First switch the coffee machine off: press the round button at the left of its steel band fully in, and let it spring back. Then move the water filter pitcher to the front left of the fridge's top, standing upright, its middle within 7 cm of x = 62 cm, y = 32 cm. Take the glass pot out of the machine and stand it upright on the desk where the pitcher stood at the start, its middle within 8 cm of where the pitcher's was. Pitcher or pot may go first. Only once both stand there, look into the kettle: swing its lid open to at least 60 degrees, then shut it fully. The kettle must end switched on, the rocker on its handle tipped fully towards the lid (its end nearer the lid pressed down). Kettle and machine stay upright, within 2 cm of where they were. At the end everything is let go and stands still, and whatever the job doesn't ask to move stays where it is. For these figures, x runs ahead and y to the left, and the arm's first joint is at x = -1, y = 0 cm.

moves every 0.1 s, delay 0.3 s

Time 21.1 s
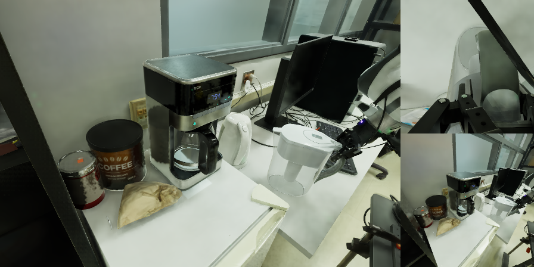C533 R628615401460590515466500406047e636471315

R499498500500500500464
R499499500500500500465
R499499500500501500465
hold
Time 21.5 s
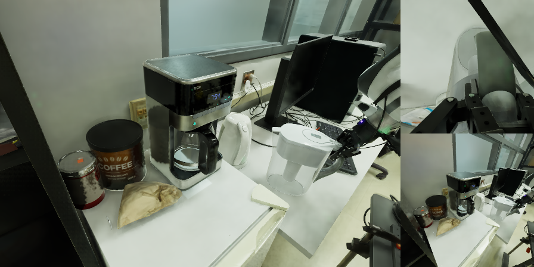C533 R628615401459590515466500406034e636471315

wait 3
R500490497
R500482494
R499470492
R497460490
R490448492500500506490
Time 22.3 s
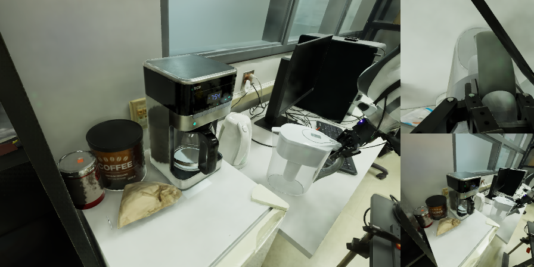C533 R628614401461591515466501406034e640469314

R482439494501499509490e631490468
R476427498502499511490e612496458
R476416505504499511490e589500449
R484431506505501509490
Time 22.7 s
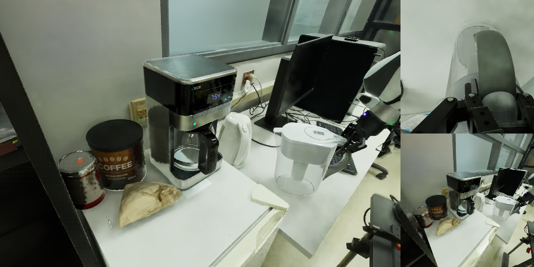C533 R629607398468594511467500406034e658465309

R488439502502500507490
R490446496499499504490
R488446493497498501490
R486441495497498500490
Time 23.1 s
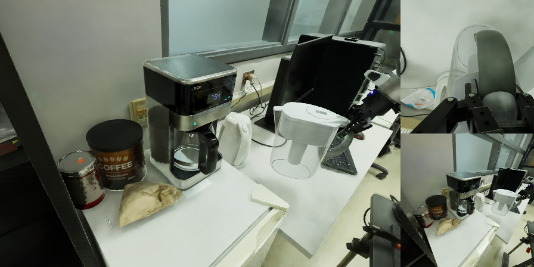C533 R623586402460590517467503406034e680464299

R490456496497498500490
R495473496497499500490
R500490495497499499490
R502500495496499498490
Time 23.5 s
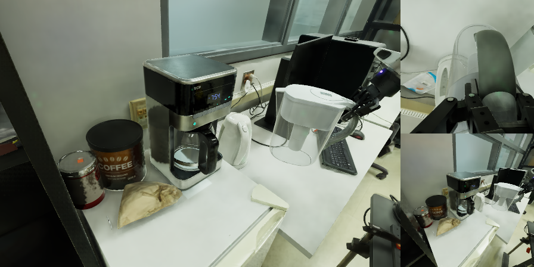C533 R619570401458589516469503405034e686465291

R501503495496499498490
R500503495496500498490
R500502497497500498490
hold
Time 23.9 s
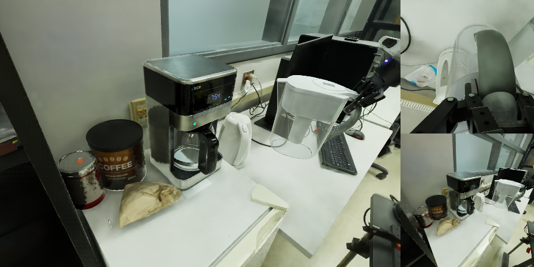C533 R619567401457589516469502405034e688466289

hold
R500501503
R500501502
hold
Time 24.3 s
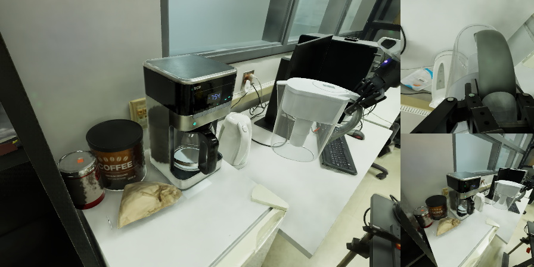C533 R619567400458590513470500405034e687466289

hold
hold
hold
hold
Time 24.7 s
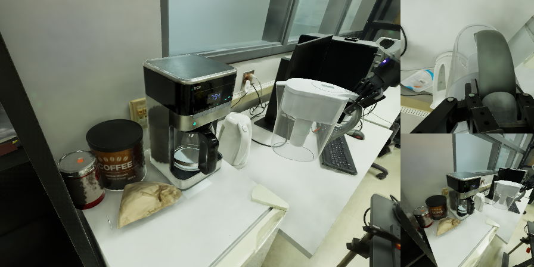C533 R619568400459590513469500405034e686465289

hold
R489499489500499501490
R478499479500497501490
R469499469500496501490
R472500469500496502490
R471499465500496502490
R470499464501496503490
R466498461501496503490
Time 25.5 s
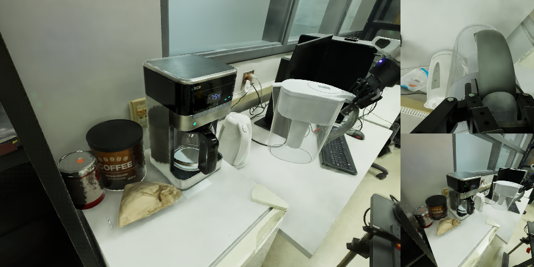C533 R612568395460591512472500404034e686465288

R471498467502497503490
R470499467502497503490
R469499467502497503490
R466499465502497504490
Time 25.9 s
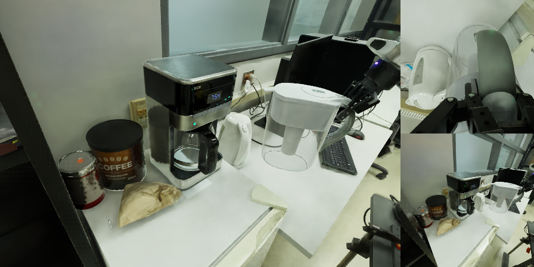C533 R604567386460591509476499403034e686466286

R471499470502498504490
R470499469502498504490
R469499468502497504490
R465499465502497504490
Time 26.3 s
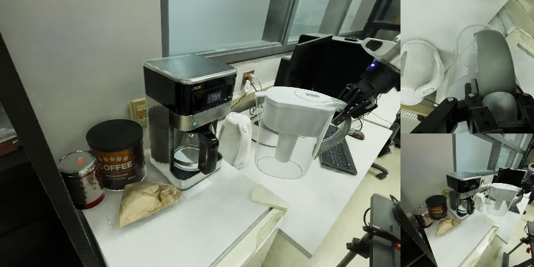C533 R595567378460591507480499402034e687466284

R470499471502498505490
R469499470502498505490
R468499469501498505490
R465499466501497505490
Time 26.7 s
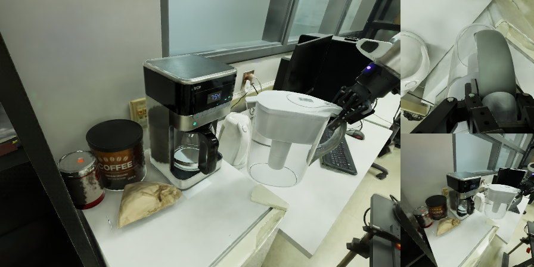C533 R587567369460591506484499401034e688466284

R471499472501498504490
R470500472501498504490
R469501472501499504490
R464502470502499504490
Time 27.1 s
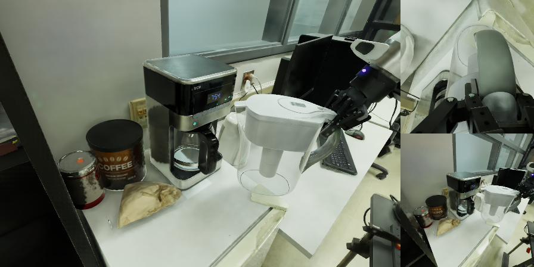C533 R578566360458591504488499401034e687466284

R469503475502500504490
R468505475501500503490
R467506475501501503490
R463505474501501503490
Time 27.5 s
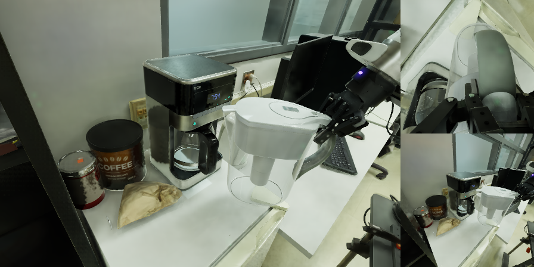C533 R569565351458590504490500400034e686465285

R468504481501501503490
R465503480501501503490
R462503481501502503490
R457503478501503504490
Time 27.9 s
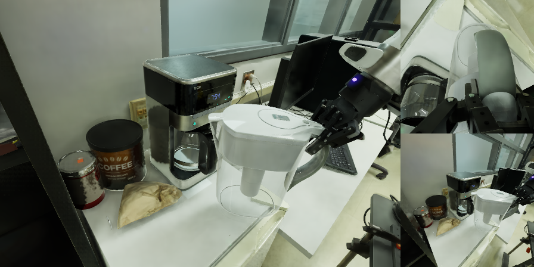C533 R561567342458590504491500400034e682464285

R465502484501503503490
R463504483500503503490
R462504483500504503490
R457505480501504503490
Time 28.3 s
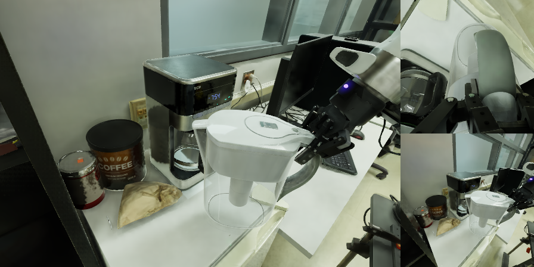C533 R552567335457590504490500401034e677463286

R465504486501503503490
R463505485501503503490
R462506486502504503490
R457506483502505503490
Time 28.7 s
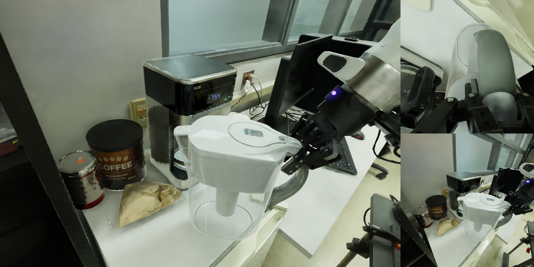C533 R543568327457590505487499401034e670462287

R465505489502504503490
R464506488502504503490
R462506489502504503490
R457506486502505503490
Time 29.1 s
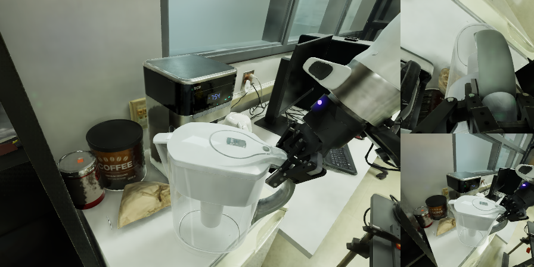C533 R535570320458590506483499401034e662462288

R465505490501503503490
R462505488501503503490
R460506486501504503490
R456506483501504503490
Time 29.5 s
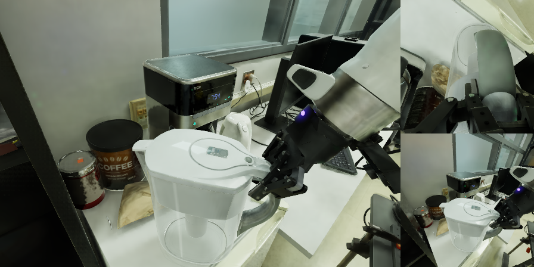C533 R526571314458591509479500402034e655463289

R464506487500503503490
R467510488500502503490
R471513491
R474515492500502502490
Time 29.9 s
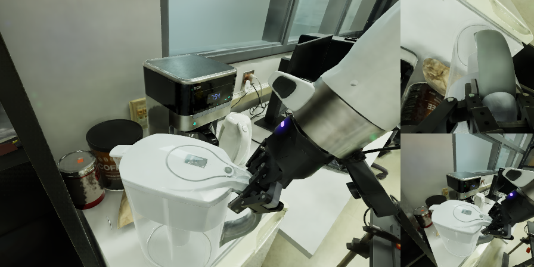C533 R517572308458590511475501403034e647464291

R476515492
R482516494
R487515496
R491515498
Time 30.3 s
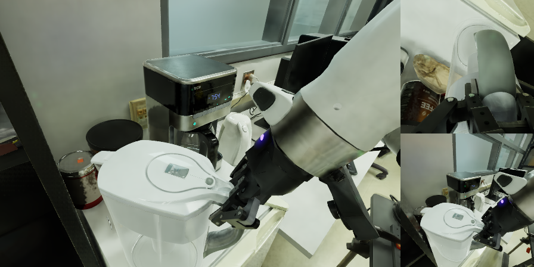C533 R511575305458590513472501404034e641465294

R493513499
R494512500
R494512500500498503490
R494512500500498503490
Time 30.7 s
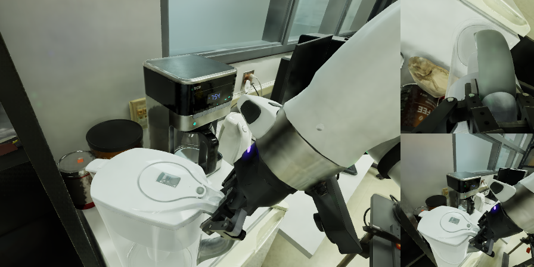C533 R509579304459590513472501404034e637467296

R495510500500498503490
R495507500500498503490
R496507500500498502490
R497506500
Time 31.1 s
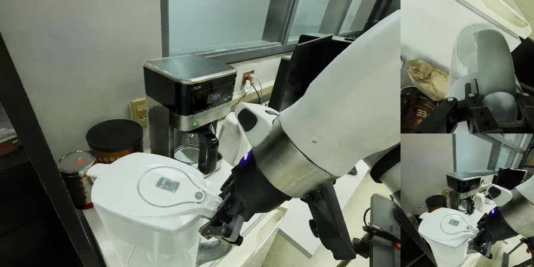C533 R508581304459590513471500404034e635467297

R497506500
R497506500
R497506500
R499505500
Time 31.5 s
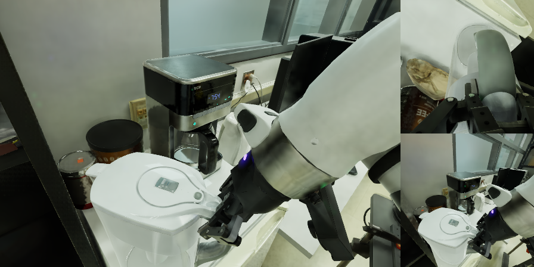C533 R508581304458590513471500404034e635468297

R500504499
R502503499
R502503499
R502503499
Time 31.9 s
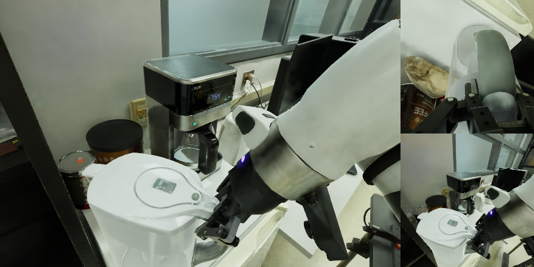C533 R507582304456589512473500404034e634468298

R502503499
R502503499
R502503499
R502503499
R502503499
R502503499
R502503499500500500531
R502503499500500500531
R502503499500500500531
R503503501500500499524
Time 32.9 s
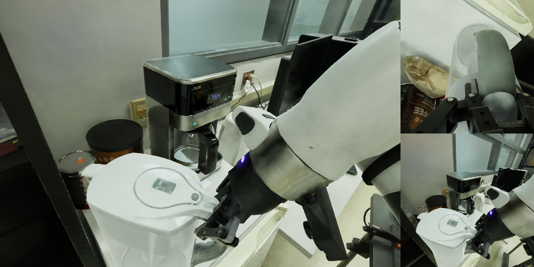C533 R507582304456589512473500404034e634468298

R504504503500500499515
R504504503500501499507
R504504502
R503503501
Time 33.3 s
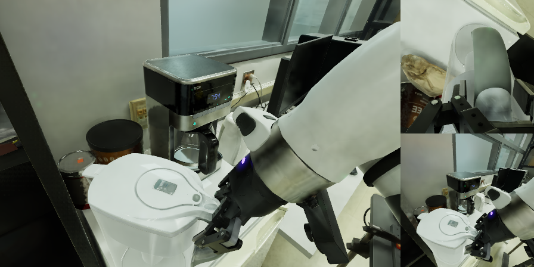C533 R506581303455589512473500404066e634468298

R502501500
hold
hold
hold
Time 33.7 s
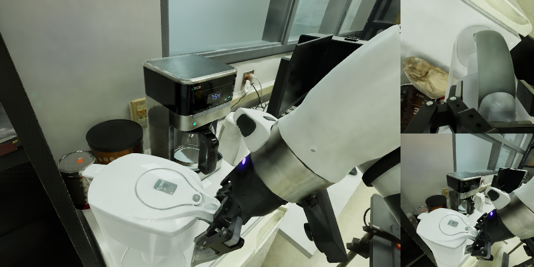C533 R507582304456589512473500404065e634468297

hold
R504487499
R507474498
R511461497
R516453496
R522452498
R525453501502500497500
R527465516502504498522
